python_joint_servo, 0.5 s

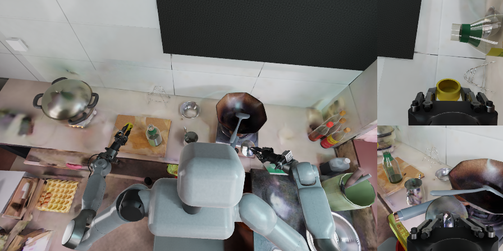R joints 35 -38 -70 127 57 -26 -47, 334 -324 311, 57 54 -62, 68 -73 0, 16. L joints 97 -41 -49 -99 41 -26 -16, 472 405 234, 93 -38 -2, -6 -9 -99, 47. Camera -96 8 1368, 47 2 -88, 5 -100 0
right.servo_j([0.608, -0.657, -1.227, 2.220, 0.994, -0.452, -0.821])
right.gripper.move(0.016)
left.servo_j([1.686, -0.708, -0.853, -1.725, 0.723, -0.451, -0.274])
left.gripper.move(0.047)

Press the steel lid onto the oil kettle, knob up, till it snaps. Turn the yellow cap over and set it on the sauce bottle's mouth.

right.servo_j([0.574, -0.595, -1.187, 2.226, 1.083, -0.459, -0.749])
right.gripper.move(0.000)
left.servo_j([1.680, -0.698, -0.833, -1.732, 0.844, -0.424, -0.351])
left.gripper.move(0.003)
